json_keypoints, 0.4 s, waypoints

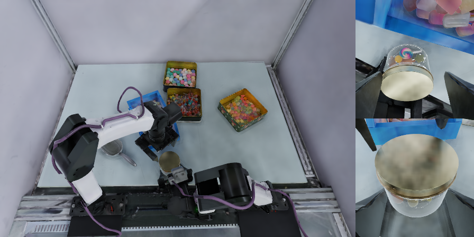R 133 30 23, 95 29 -8, 29 -96 1, 80. L 190 59 82, 7 6 -100, 70 -71 1, 84. Camera -142 16 859, 53 -2 -85, -3 -100 1
{"right": {"points": [18.9, -4.2, 32.8, 118.9, 78.3, 22.9, 148.0, -17.5, 24.0]}, "left": {"points": [181.6, 52.4, 201.5, 225.9, 22.1, 82.3, 153.1, 96.3, 81.7]}}

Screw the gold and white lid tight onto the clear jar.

{"right": {"points": [18.9, -4.2, 32.8, 124.8, 59.0, 23.1, 142.1, 1.7, 23.7]}, "left": {"points": [171.9, 65.5, 199.1, 223.6, 50.7, 79.9, 131.6, 100.1, 79.5]}}
